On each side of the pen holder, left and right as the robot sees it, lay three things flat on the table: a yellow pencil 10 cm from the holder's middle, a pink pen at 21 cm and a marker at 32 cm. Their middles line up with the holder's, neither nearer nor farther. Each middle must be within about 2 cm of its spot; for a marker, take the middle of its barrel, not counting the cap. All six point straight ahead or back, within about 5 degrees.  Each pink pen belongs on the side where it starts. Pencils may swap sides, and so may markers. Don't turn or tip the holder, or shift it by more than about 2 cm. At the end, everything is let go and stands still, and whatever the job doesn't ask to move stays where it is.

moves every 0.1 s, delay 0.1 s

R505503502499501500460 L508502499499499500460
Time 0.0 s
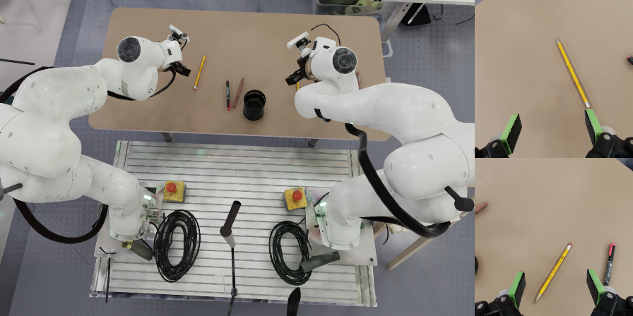C572 R560750419484586548582484555080e600639295 L446751428520587546585508447081e396640308

R509505505497503500460 L516505499497498500460
R516508509496504500460 L528508499496497501460
R517509512495505500464 L532508500495495501466
R517509511495505500472 L531508499496495501476
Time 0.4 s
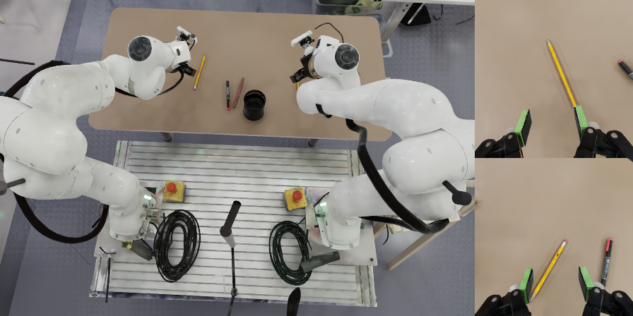C572 R566753421487589544585488551053e600639298 L456755426518589542587506451048e399641311

R516509511495505500481 L530507499496496501486
R517509511495505500489 L531508499495496501500
R519510512494505500500 L535509499494495501500
R519510512494505500500 L534509500495495501500
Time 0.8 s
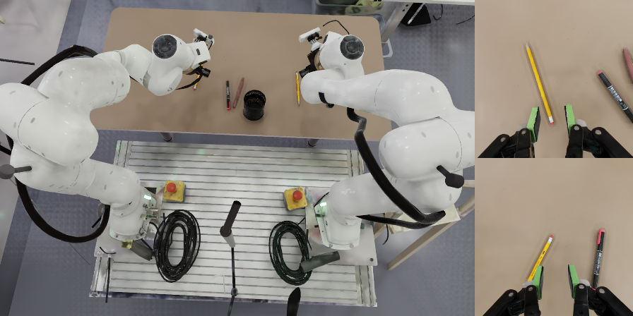C572 R573758425490592538589491545033e599639304 L470758424515592536590503456033e404642318

R518509512495505500500 L532509500495496501500
R518510511495505500500 L533509499495496501500
R518510511495505500500 L534508499495495501500
R519509512494505500500 L535508499495495502500
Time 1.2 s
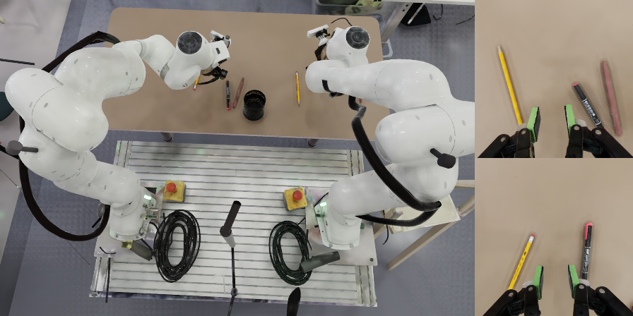C572 R581762429492595531592495539033e599640311 L484762423511595530592501462033e409644327

R519509512494505500500 L534509499495495502500
R510505508497503500500 L520505500497497501500
R508505507498502501500 L517504500498498500500
R509505505497503501500 L516504499498497500500
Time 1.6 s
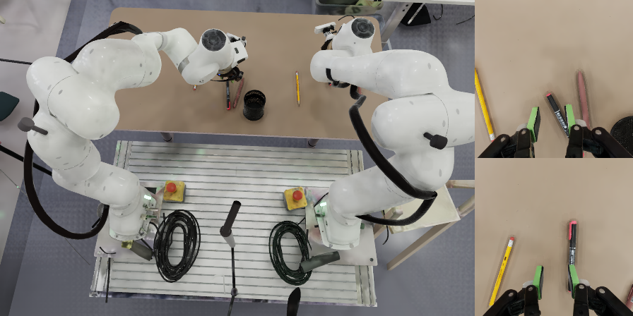C572 R587765432493596526594497534033e598642317 L493765422508596526594501466033e413647335

R513507507496503500500 L522505498497497501500
R509505508497502500500 L518505500497498501500
R506503505498502500500 L512502502
R505501503 L508501501499499500500
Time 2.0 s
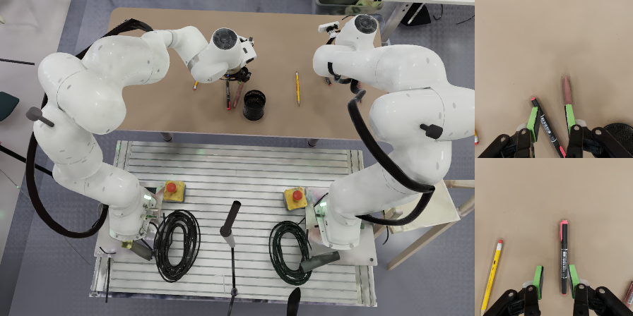C572 R591767434494597522595499530033e598643320 L501767421507597522595500469033e416649339

R504501503 L508501499
R503502503499501500500 L507501500499499501500
R505503503 L508502500
R505502503498501500500 L508502501499499500500
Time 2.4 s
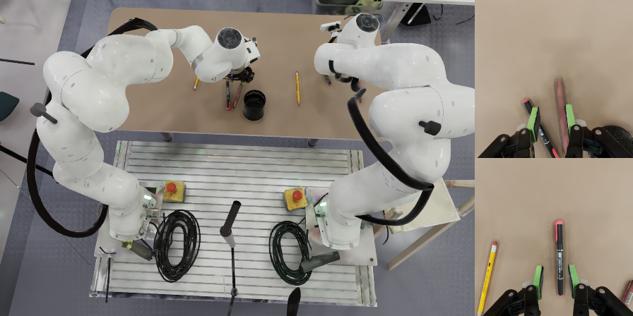C572 R593768435494598521596500529033e599643322 L504768420506598521595500470033e417650341

R504501503 L507501501499498500500
R503501503499501500500 L505501500
R501501502 L504500499
hold
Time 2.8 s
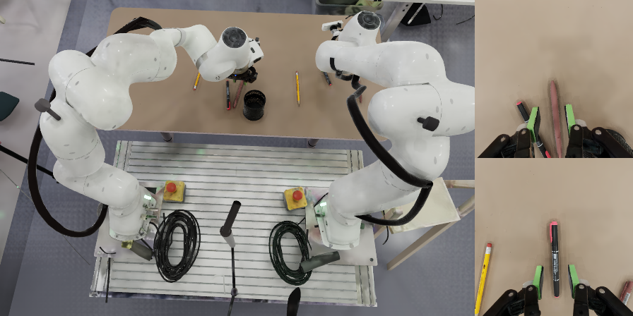C572 R594769435494598520596500528033e599643323 L506769420506598520596500472033e419651342

hold
hold
R500507500 L500507500
R500515499 L500515499
R500520500 L501520499
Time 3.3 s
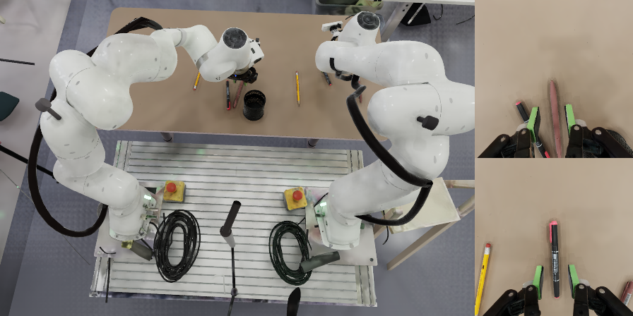C572 R594773435494598519596500528033e598644325 L506772420506598520596500472033e419652343

R499518501 L502518500
R500509501501500500466 L501510501500500500466
R500505500500500500466 L501505500500500500466
R500501500500500500469 L501501501500500500470
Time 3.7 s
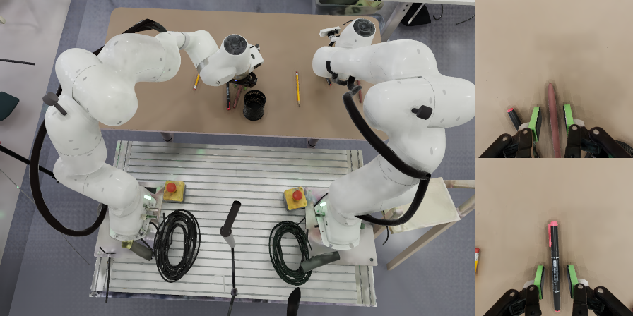C572 R594777435495598520596500528018e598645328 L506776419506598519596500472015e421654345

R500500500500500500477 L501500501500500500480
R500500501500500500485 L501500500500500500490
R500500500500500500489 L501501500500500500491
R500494500500500500489 L501495500500500500491
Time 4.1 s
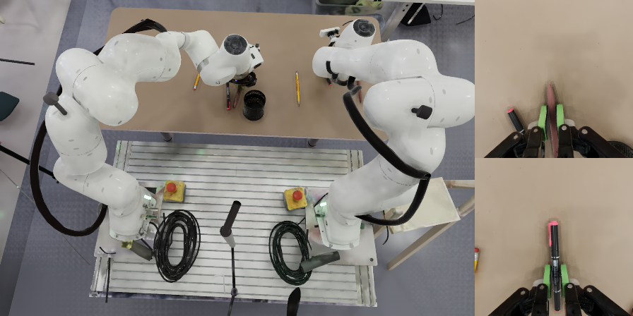C572 R594777435494598520596500528010e598645327 L506776420506598520596500472009e420653345

R500489500500500500489 L500489500
R500480499 L500480500
R501475499 L500475498
R501484499 L500484498
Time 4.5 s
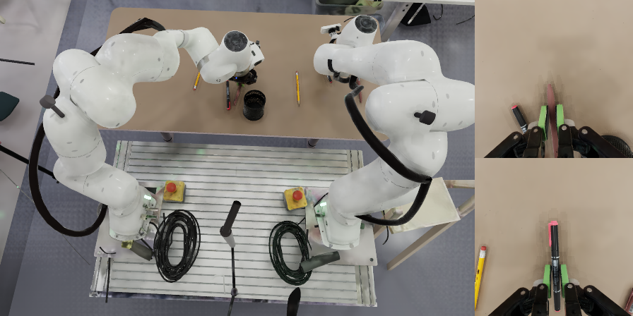C572 R594770435494598520596500528010e598644325 L506769420506598520596500472009e420652343

R501496499 L499496498
R501503499 L500503499
hold
hold
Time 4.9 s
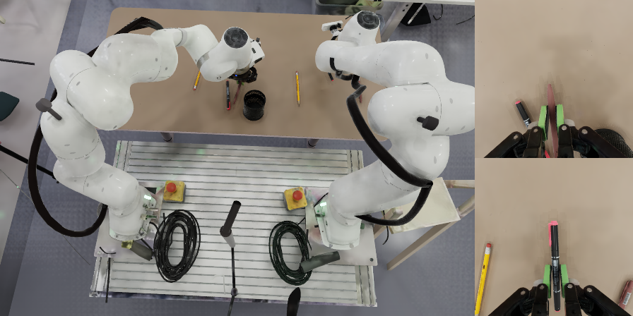C572 R594769435494598519596500528010e599643323 L506769420506598520596500472009e419651342

hold
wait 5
R501499492500501500490 L493499497500499500491
R502497484500503500490 L487497494500498500491
R503494473501505500490 L477494489501496500491
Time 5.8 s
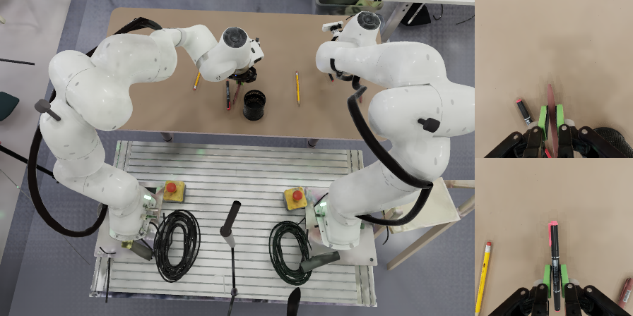C572 R594768432495598519597500526010e599642320 L503768419505598519596500473009e417650339

R504493467501506500490 L473493486501495499491
R504495470500506500490 L476495487500496499491
R504497471500506500490 L476497488500497499491
R505498469500506500490 L475499488500496500491
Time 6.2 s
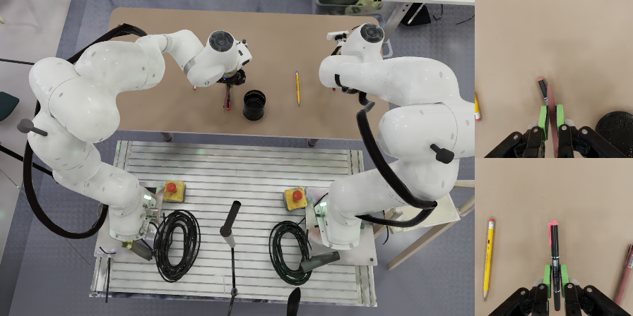C572 R595766420496598520599500517010e601640307 L493765414504598520598500479009e413646331

R505498466500506500490 L473499487501496500491
R505498467501506500490 L474499487501495499491
R505501468500507499490 L474502487500495499491
R505503468500507499490 L474503488500496500491
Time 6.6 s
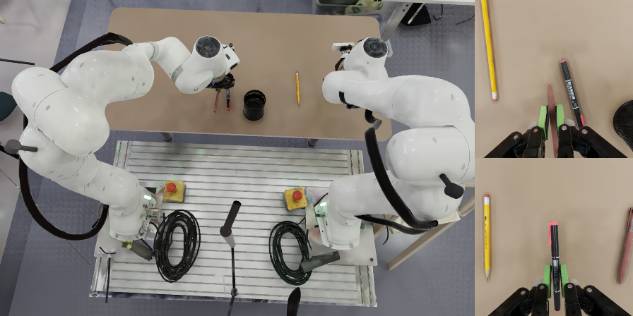C572 R597766405498598520600501507010e602639295 L481766409502598520599500487009e409643323

R504505469501506499490 L475506489500496500491
R504509470501506500490 L477508488501496499491
R504511473500505500490 L478510490501497499491
R503505485 L487506494
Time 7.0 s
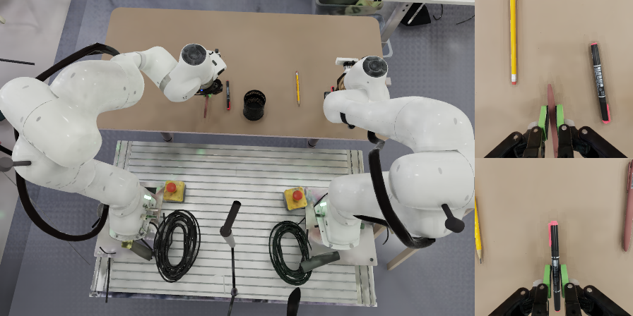C572 R597769392500598520600501498010e602640284 L470769404501598521600500492009e406641317

R503505490500502499490 L492506496500498500491
R503508490500503499490 L493508497
R502510489 L491510496500498500491
R501504494501501500490 L495505499
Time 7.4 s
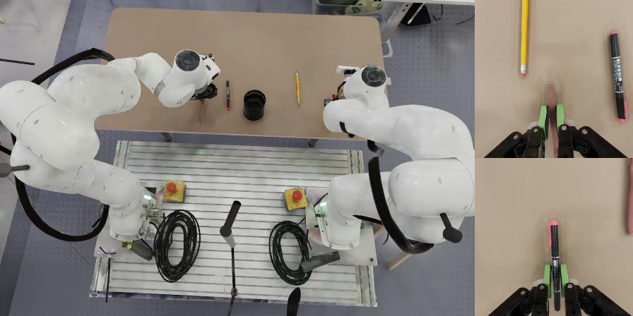C572 R598772388501598520600500496010e601640282 L467772402501598520600500494009e405641315

R502505499 L499505501
R502506500 L501506502
R501509501 L501509501
R501507502 L501507501
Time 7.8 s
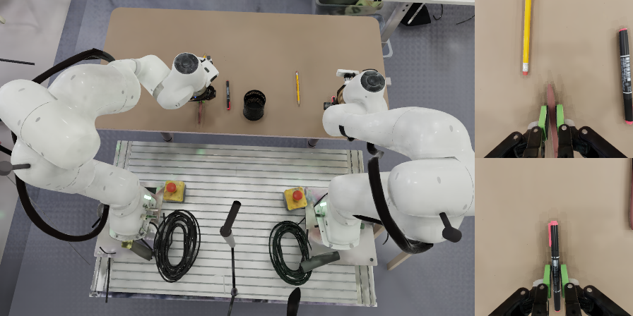C572 R598775387501598521600500495010e601640283 L466774402501598520600500495009e406641317

R501505502 L501505501
R501504501 L501504502
R501504501500500500516 L501505502501500499518
R501505501500500500516 L501505501501500499518
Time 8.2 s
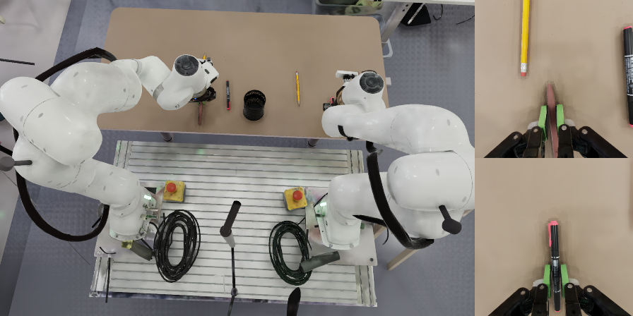C572 R598776387501598521600500495010e601640285 L466776402501598520600500495010e406642318

R501503501500500500516 L501503500500500500517
R501502501500501500509 L501501501500500500507
hold
hold
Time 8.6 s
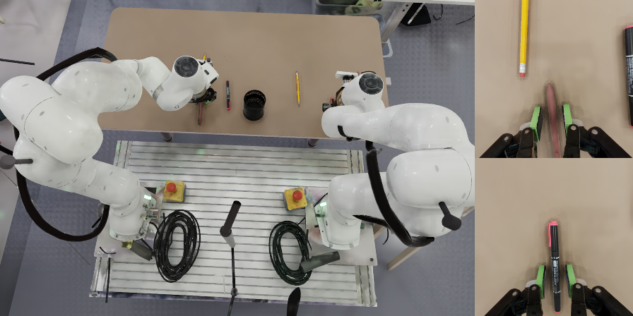C572 R598777387501598521600501494027e601640286 L466777402501598520600500495027e406642319

L502501501
hold
hold
hold
hold
